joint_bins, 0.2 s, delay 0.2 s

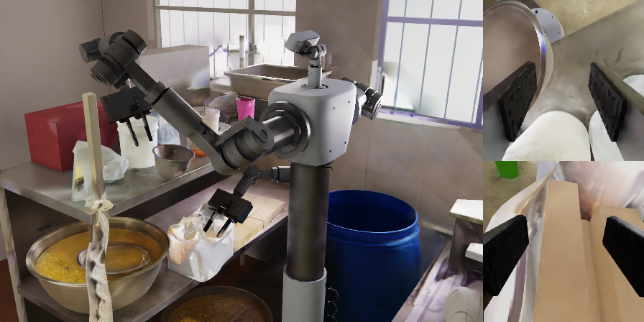R joints -72 83 47 -83 62 57 -68, 378 73 155, 5 82 -57, 99 3 13, 58. L joints -53 63 58 -78 28 -95 3, 433 355 599, -29 -8 -95, 38 90 -19, 41. Camera -756 1446 1102, 55 -76 -34, -81 -59 0

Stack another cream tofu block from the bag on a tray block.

130 129 129 131 130 130 129 153 128 128 128 128 128 128 128 108
